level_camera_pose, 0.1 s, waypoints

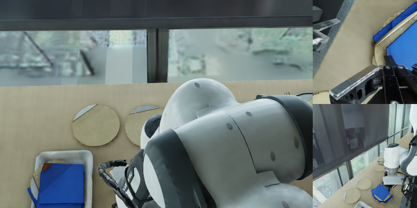R 12 1177 476, 0 100 0, -58 0 81, 2. Camera 1211, 0 85 53, 100 0 0
R503794369500600500442500581002

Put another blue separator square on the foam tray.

R503794369500600500442500581000
